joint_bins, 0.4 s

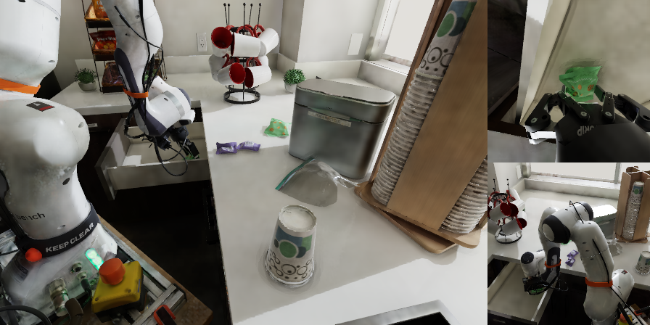R joints 21 29 -6 -132 -68 169 96, 501 161 -130, 29 -15 -95, 26 96 -8, 73. Camera -64 -502 407, 68 48 -55, 58 -81 0

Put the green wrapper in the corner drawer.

133 136 122 133 119 132 138 209
